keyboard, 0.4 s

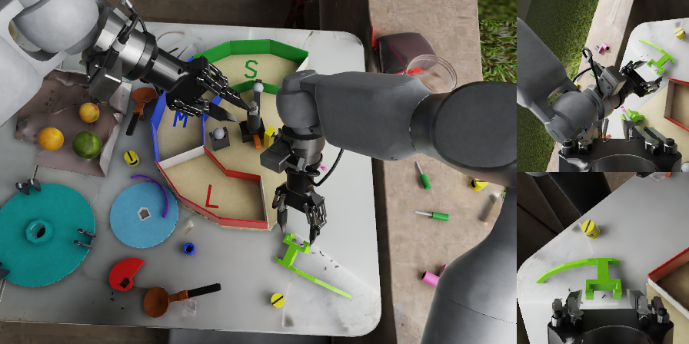R 78 860 201, 1 82 -57, -78 36 51, 64. L -28 615 344, 74 67 -11, -67 69 -28, 27. Camera 896, 0 93 37, 100 0 0

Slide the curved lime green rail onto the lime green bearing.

R> d1 f6 s4 L> x1
